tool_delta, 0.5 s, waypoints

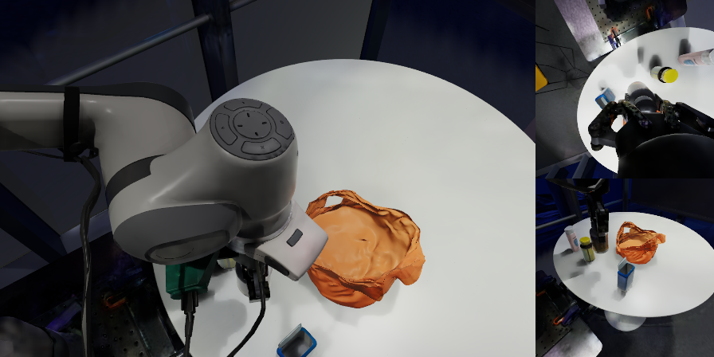R -22 602 215, -2 100 0, -15 -1 99, 57. Camera 770, 0 85 53, 100 0 0

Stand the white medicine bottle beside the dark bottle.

R493490602500498515460
